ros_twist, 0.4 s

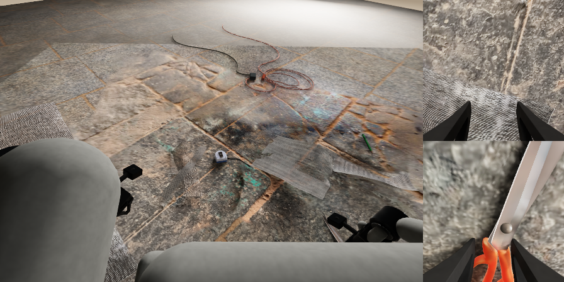R 269 -402 14, -5 -3 -100, 52 -85 0, 35. L 371 335 132, 7 -5 -100, -54 -84 0, 45. Base. Camera 62 62 755, 70 -1 -72, 0 -100 2

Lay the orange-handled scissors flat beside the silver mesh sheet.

right_twist: {linear: {x: 0.002, y: -0.003, z: 0.000}, angular: {x: -0.01, y: 0.00, z: 0.00}}
right_gripper: {position: 0.015}
left_twist: {linear: {x: 0.000, y: 0.000, z: 0.000}, angular: {x: 0.00, y: 0.00, z: 0.00}}
left_gripper: {position: 0.046}
cmd_vel: {linear: {x: 0.000, y: 0.000}, angular: {z: 0.000}}
